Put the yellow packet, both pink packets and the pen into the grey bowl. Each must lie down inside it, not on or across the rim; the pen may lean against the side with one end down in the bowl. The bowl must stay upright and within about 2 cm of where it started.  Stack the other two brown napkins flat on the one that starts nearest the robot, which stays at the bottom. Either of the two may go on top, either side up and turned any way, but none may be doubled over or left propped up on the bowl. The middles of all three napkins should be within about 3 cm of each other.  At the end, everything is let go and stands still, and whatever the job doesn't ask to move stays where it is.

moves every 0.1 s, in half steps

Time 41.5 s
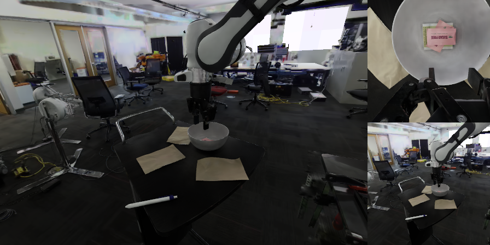C524 R513572399501600504557503418053e599449338

R412492345498534501487
R412508345496534501500
R414510351496536501500
R412510358496536501500
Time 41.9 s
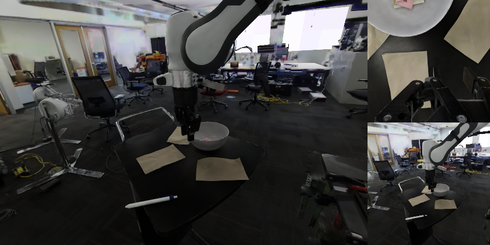C524 R498570373501600503544502410040e595448329

R408510362496538501500
R401512362494538502500
R399528363494538502500
R398544364494538502500
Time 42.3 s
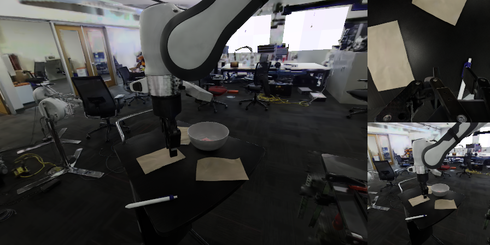C524 R486570352501600502530502405040e589451323

R413576386494528502500
R424604405496520501500
R440614435496514501500
R446612455497510503500
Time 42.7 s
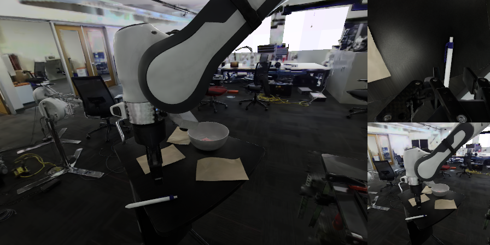C524 R478581337502600501524500403040e581458320

R454594471498510505500
R459574477498508505500
R466546485500508504500
R472528487500508504500
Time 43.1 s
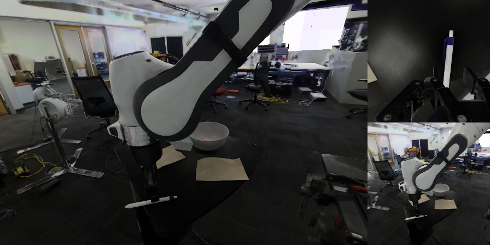C524 R475590335502600500523500403040e576465320

R477516490500508504500
R482512492500508504500
R484514491500508504500
R486514492500506504500
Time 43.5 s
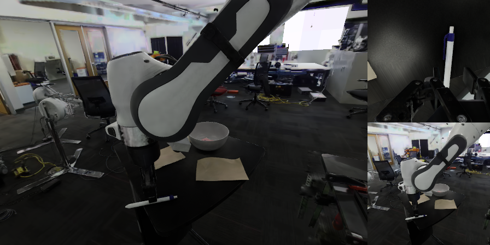C524 R474590334502600500522500402040e576466319

R488514492500506504500
R490512497
R494508500
R496502501
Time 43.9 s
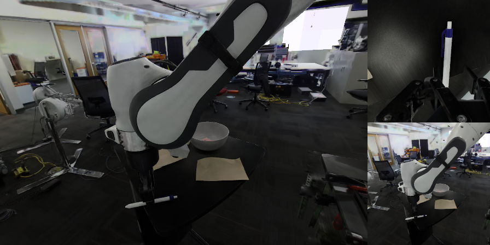C524 R473592333500600500520500402040e575467318

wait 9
R499504498
R495508498
R489516498
R484524498
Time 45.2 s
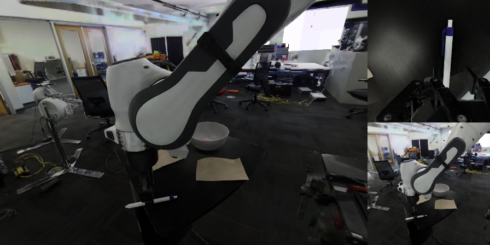C524 R472592333500600500520500402040e575467318

R485528499
R487532501
R492528501
R492522501
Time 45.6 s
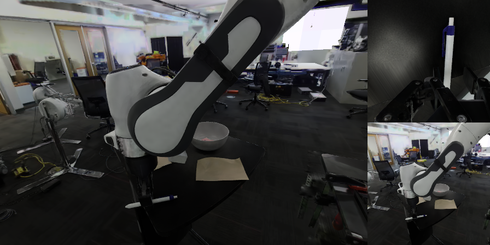C524 R472596333500600500520500402040e573469318

R492514501500498500460
R492510501500498500460
R492506501500498500463
R493506503500500500472
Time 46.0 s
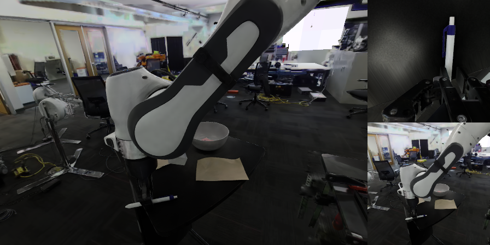C524 R471597333500600500520500402015e573470318

R494506502500500500481
R494506502500500500490
R494506502500500500491
R496506501500500500491
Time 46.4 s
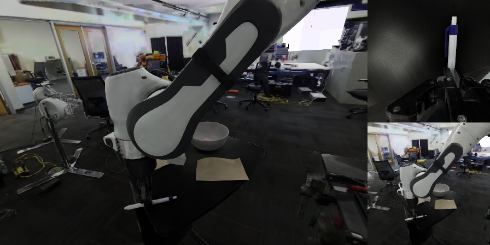C524 R471597333500600500520500402009e573471318

R498506501500498500491
R501506502
R503506501
R503506501
R503506501
R504490500
R504472500
R506442500
R506410500
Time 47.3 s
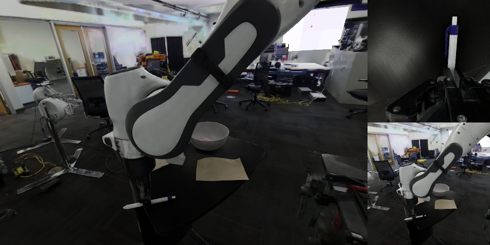C524 R470596333499600500520500402009e573470318

R508388499
R512376498
R516390496
R519408495
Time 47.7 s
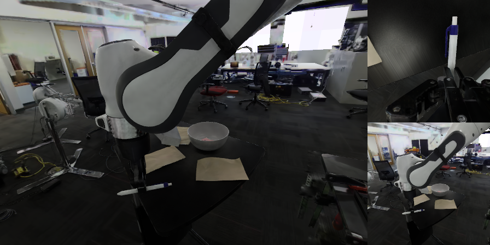C524 R468583334499600501520501402009e575466318

R521436494
R523456493
R522468491
R522472491
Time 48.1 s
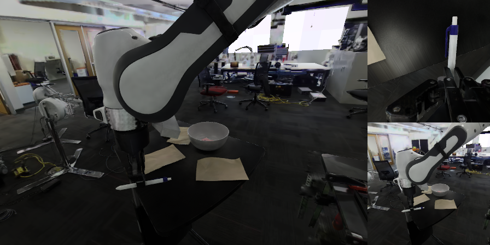C524 R468580334499600501520501402009e577464318

R520472492
R520472492
R520474492
R517478493
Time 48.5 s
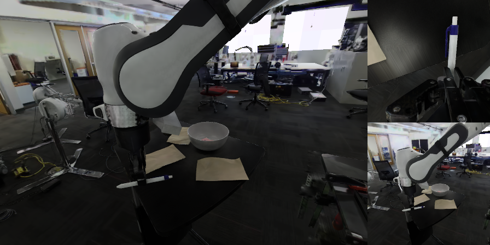C524 R469578334500600501521501402009e577463318

R513486495
R507496497
R504502499
R498506501
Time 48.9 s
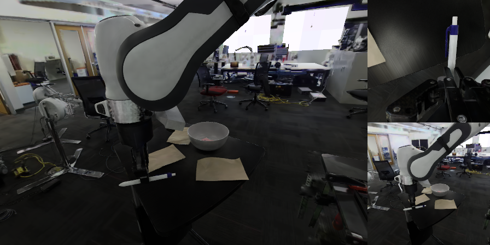C524 R472576333501600500521500402009e579460317

R496506501
R492504501
R492504501
R492502501
R492502501
R492502501
R492502501
R493488503
R493474503
R508468527
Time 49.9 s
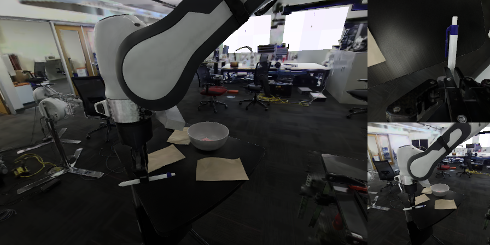C524 R471576333500600500521500402009e579460317

R529464547
R557470579499502503491
R580478600
R600486618499500503491
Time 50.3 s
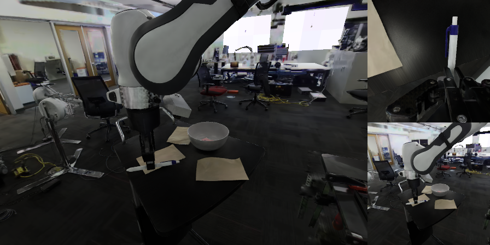C524 R476572345499600499520500402009e583457321

R610490627500500504491
R615492629
R617490628500500506491
R615488625500500506491
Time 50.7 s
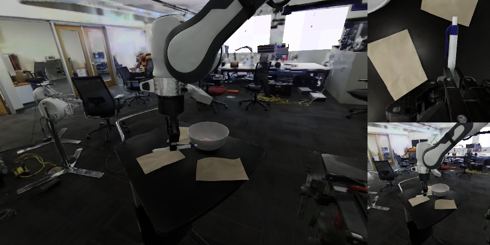C524 R490573366496600499520499402009e590452328

R613488624500498506491
R612488622500498506491
R608490623500498506491
R605490620500500506491
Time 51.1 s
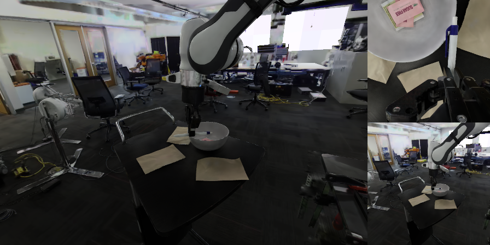C524 R505572387494600498520499402009e597448333

R600490618500500506491
R588502605499500509491
R579512592500498511491
R556538562501498513491
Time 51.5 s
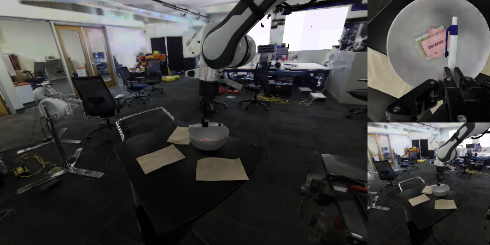C524 R518573404489599497520499402009e602448339

R535562536499498513491
R513572512499498513491
R500578500499498513491
R495566498500498511491
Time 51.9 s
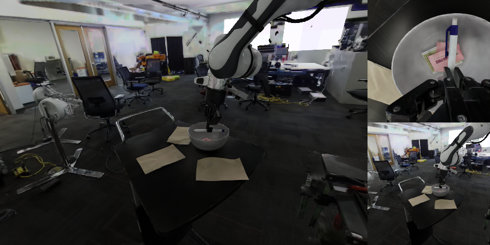C524 R522583407483598496520499402009e602450343

R495552498499500509491
R496530500500500506491
R496514501
R496506501
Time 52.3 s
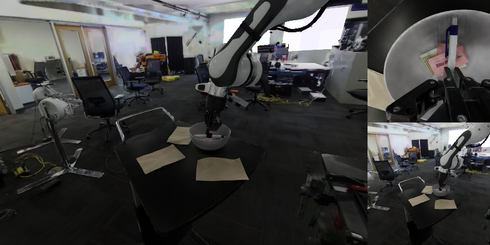C524 R521588407481598495520499402009e601453346

hold
hold
hold
hold
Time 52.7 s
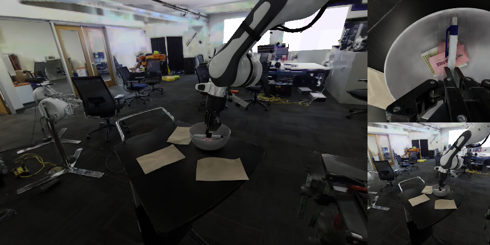C524 R521588407480598496520500402009e601453346

hold
hold
hold
hold
hold
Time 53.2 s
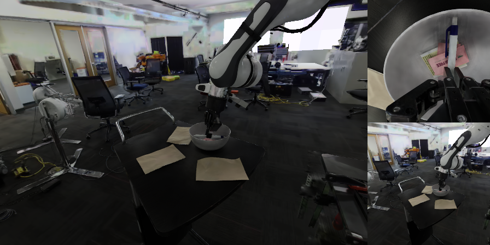C524 R521588407480598496520500402009e601453346

R500498500500500500521
R500498500500500500521
R500498500500500500521
R500498500500500500512
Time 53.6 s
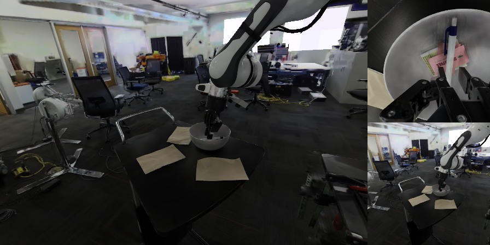C524 R521588407480598496520500402028e601453346

hold
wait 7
R500480500
R500460500
R492422497
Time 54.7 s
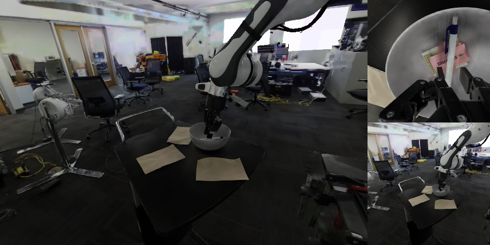C524 R520586407479598497520501402030e602452345

R485390489
R455396468496526495510
R427416451495556491510
R394452432492578486508
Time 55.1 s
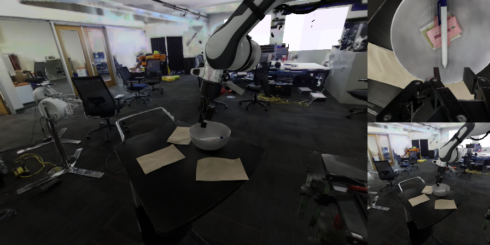C524 R512572404477597498506499400040e603448339

R373482423493590483500
R359500424495596481500
R352510435496600480500
R350516445496602480500
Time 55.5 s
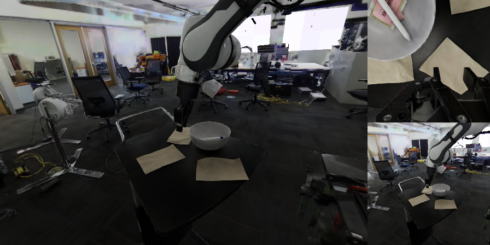C524 R494569390481598501466494406040e594450332

R348518452499602481500
R356528462501600480500
R363538468503596480500
R382568477506568483500
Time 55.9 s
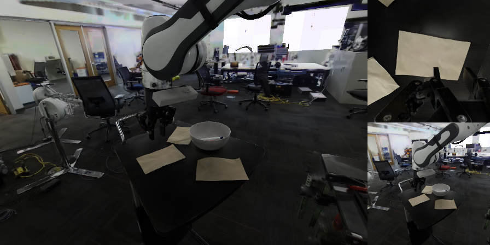C524 R473570378489599502426493434040e580462326

R397596484508542486500
R422610494508522488500
R442612499509512490500
R458590501508508493500
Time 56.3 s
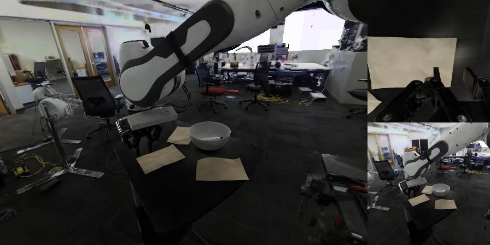C524 R460585374493600505416496446040e570481325

R468568502508506493500
R479536502506506493500
R486516503506506493500
R495504504504504494500
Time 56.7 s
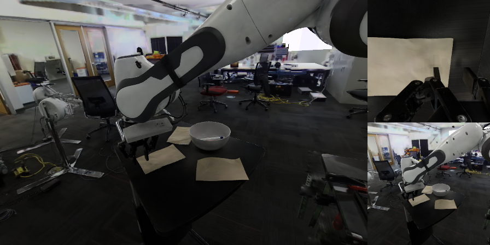C524 R456592374492600506416497446040e567489326

R500502506503504492500
R506504504503504492500
R506506504503504492500
R505508502504504494500
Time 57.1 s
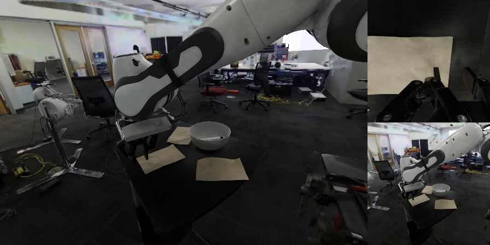C524 R456591374494600505415497447040e567490326

R503506501505504496500
R503504501505502496500
hold
hold
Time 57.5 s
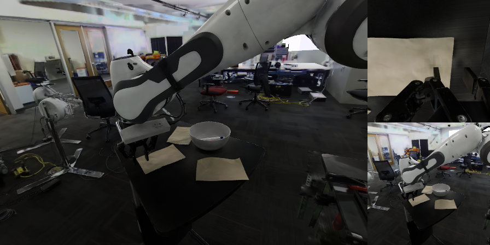C524 R457592375496600507414500448040e566492326

hold
hold
hold
hold
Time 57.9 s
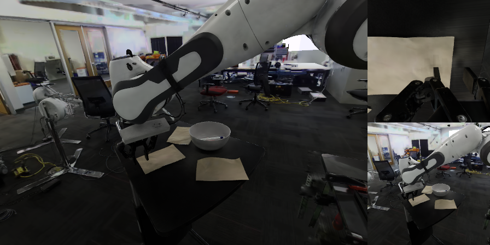C524 R457592375496600508414501448040e566492326

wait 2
R498504501
R493508503
R489514504
R481522507
R486526508
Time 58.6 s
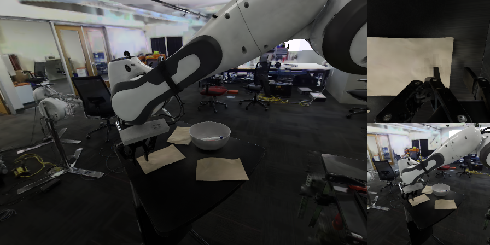C524 R456593375497600508415501448040e566494326

R490528508
R494524507
R495518504
R493510505500500504460
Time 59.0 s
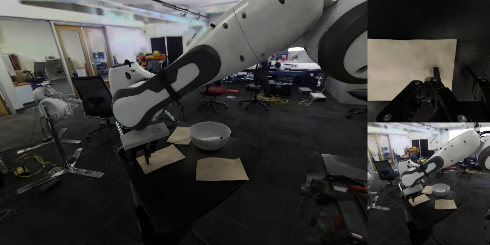C524 R456597375498600508415502448039e565497326

R491506505500500504460
R491504504500500504463
R491504504500500504472
R491504504500500504481
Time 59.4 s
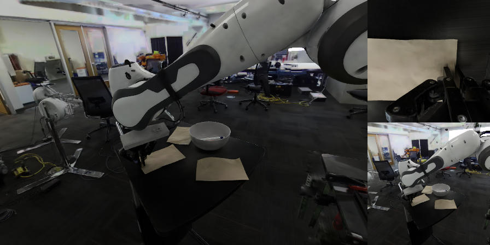C524 R456596375497600508415502448010e565497326

R493506503500500504490
R493504503500500504492
R493504503500500504492
R494504502499500503492
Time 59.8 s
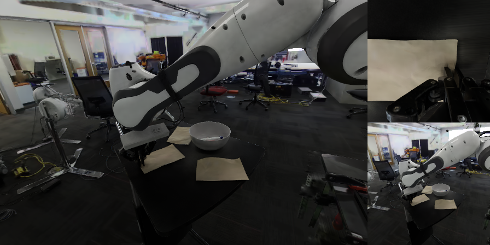C524 R456597375497600508415501448008e565497326

R496504500
R497504499
R497504499
R497502499
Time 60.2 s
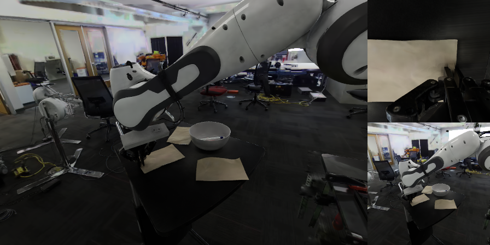C524 R456597376496600508414501448008e565497327

R499486498
R501470497
R503448497
R505426496
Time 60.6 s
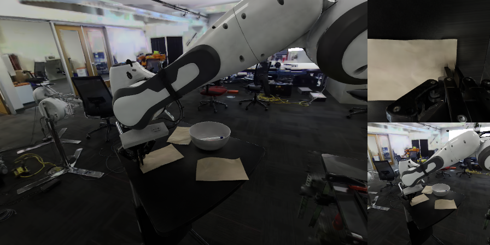C524 R455595376495600508414500448008e565497327

R509420495
R515422494
R522442491498500494492
R529462491497500493492
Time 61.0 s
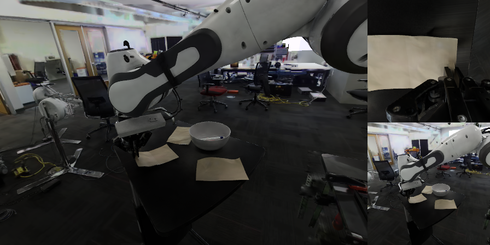C524 R452587376492599508414497448008e566494327

R531476490498500490492
R532482490498500490492
R531482490498500490492
R531482490499500492492
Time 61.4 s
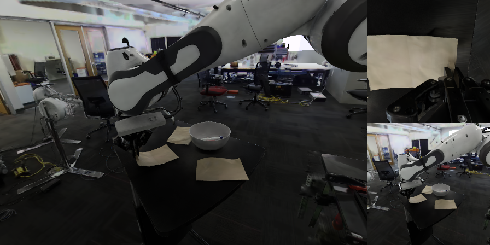C524 R453586376493599508414498448008e566492327

R529482491499500492492
R525488492500500494492
R520494496
R513502499
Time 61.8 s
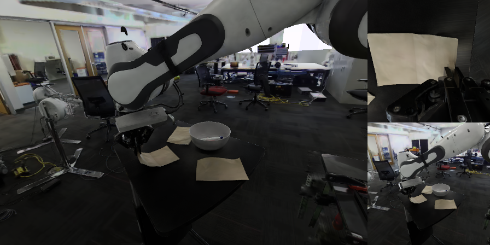C524 R455583375495600507414499449008e567489326

R507506502
R501508504
R495506504
R491502505
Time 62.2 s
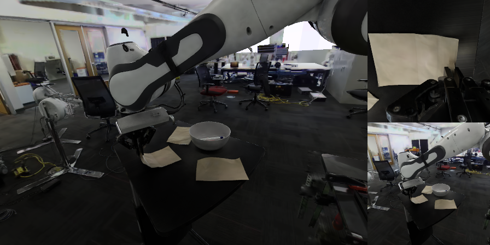C524 R457584375497600507414501449008e567488325

R491500504
R491500504
R491500504
R491500504
R491500504
R493500503
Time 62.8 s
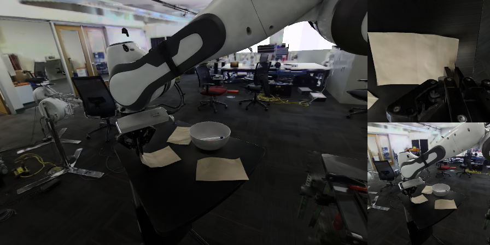C524 R457584375496600508414501449008e567488325

R493502503
R494502502
R496504501
R496506501
R498506501
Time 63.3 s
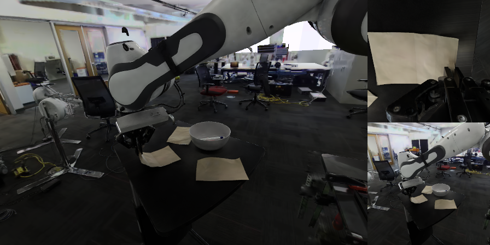C524 R456584375496600508414500448008e567488325

R498506501
R498504501
hold
hold
